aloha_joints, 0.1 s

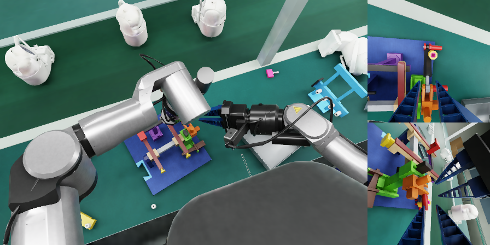R joints -6 -48 19 -95 66 -40 -62, 392 -125 134, 45 80 -38, 52 11 85, 20. L joints -88 19 -77 -74 70 75 -6, 418 -64 143, 23 -3 -97, 30 -95 10, 27. Camera 144 23 878, 31 -11 -94, -33 -95 0
[-1.541, 0.325, -1.347, -1.297, 1.218, 1.302, -0.102, 0.27, -0.110, -0.839, 0.339, -1.652, 1.144, -0.693, -1.077, 0.19]

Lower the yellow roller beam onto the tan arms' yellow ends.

[-1.549, 0.331, -1.341, -1.308, 1.225, 1.311, -0.104, 0.26, -0.110, -0.839, 0.339, -1.652, 1.144, -0.693, -1.077, 0.19]
